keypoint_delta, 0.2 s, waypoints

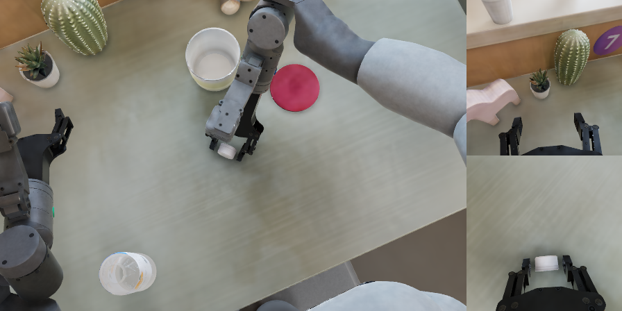R -9 1017 199, -27 75 -60, -91 0 41, 44. L -290 835 201, -21 56 80, 97 0 25, 72. Camera 1038, 0 98 18, 100 0 0

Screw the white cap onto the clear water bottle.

R499499499505501499496501502
